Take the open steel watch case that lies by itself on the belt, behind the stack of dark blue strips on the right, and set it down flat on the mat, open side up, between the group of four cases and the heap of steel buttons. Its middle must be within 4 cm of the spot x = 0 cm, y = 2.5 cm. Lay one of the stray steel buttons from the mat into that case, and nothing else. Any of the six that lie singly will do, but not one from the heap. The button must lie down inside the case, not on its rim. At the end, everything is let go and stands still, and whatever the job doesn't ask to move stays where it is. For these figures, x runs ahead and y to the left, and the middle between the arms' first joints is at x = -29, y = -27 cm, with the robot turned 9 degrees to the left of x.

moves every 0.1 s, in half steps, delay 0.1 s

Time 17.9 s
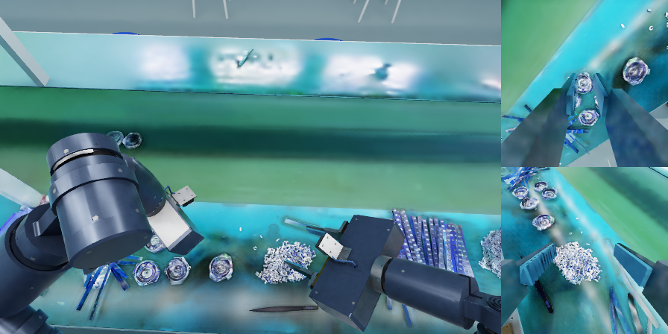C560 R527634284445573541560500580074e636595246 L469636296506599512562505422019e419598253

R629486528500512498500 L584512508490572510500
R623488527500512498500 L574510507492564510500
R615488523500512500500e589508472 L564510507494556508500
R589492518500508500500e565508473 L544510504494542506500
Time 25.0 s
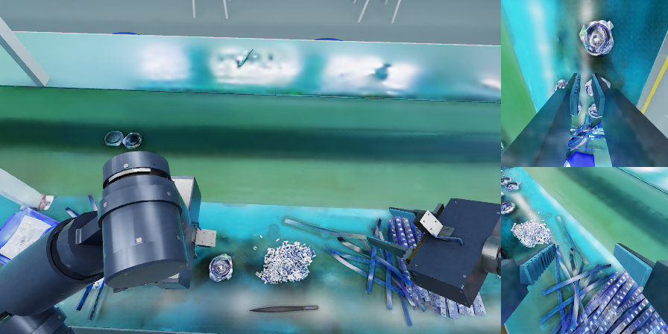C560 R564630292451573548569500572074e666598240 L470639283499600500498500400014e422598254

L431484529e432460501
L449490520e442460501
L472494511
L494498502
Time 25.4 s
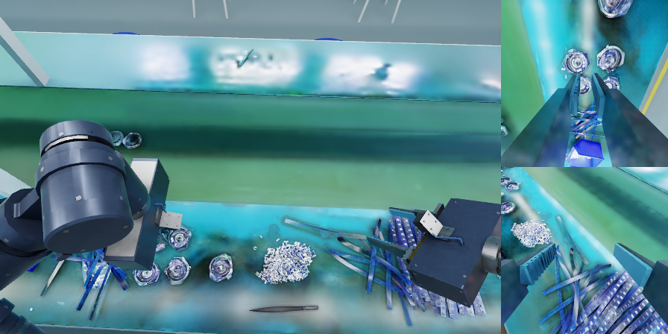C560 R564630292451573548569500572074e666598240 L457636289499600500498500400014e410592254

hold
hold
hold
hold
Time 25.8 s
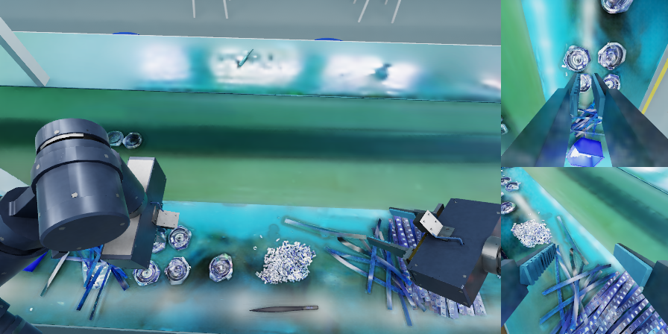C560 R564630292451573548569500572074e666598240 L456636289499600500498500400014e409591254

hold
hold
hold
hold
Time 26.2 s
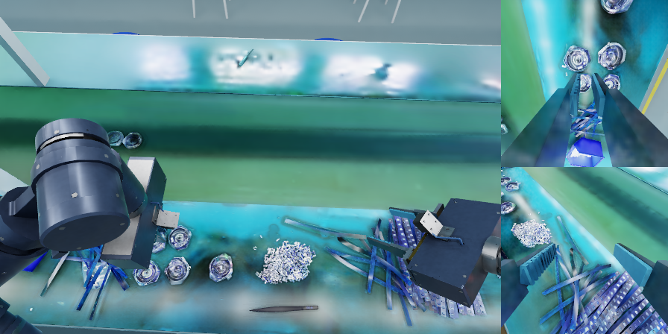C560 R564630292451573548569500572074e666598240 L457636289499600500498500400014e409591254

hold
hold
hold
hold
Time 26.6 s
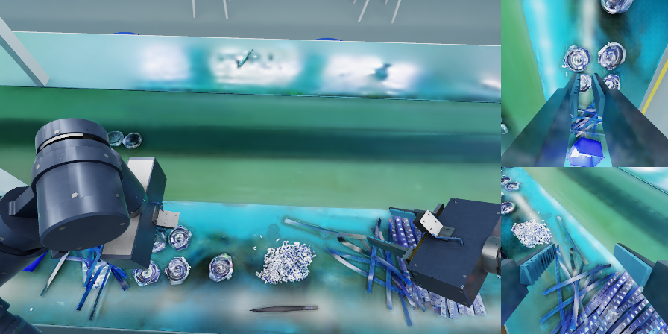C560 R564630292451573548569500572074e666598240 L457636289499600500498500400014e409591254

done
